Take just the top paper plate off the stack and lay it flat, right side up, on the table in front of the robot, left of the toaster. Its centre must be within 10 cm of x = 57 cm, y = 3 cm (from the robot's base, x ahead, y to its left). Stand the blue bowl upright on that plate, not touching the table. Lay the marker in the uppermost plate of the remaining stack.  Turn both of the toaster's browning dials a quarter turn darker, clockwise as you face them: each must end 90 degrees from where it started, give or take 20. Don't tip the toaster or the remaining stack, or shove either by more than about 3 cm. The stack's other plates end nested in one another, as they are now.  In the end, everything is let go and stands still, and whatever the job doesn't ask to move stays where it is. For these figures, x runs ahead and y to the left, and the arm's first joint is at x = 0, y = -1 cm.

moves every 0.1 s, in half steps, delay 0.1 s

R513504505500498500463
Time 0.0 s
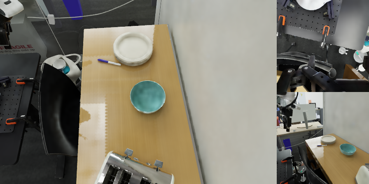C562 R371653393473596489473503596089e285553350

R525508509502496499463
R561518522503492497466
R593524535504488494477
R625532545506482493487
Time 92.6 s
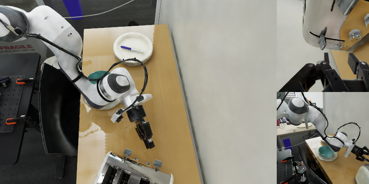C562 R513703298539522411478596515042e396619382

hold
hold
hold
hold
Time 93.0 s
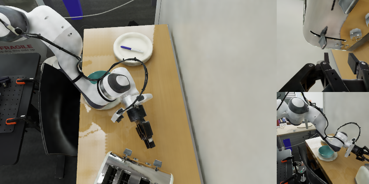C562 R513702298540522411478597514042e396619382

done
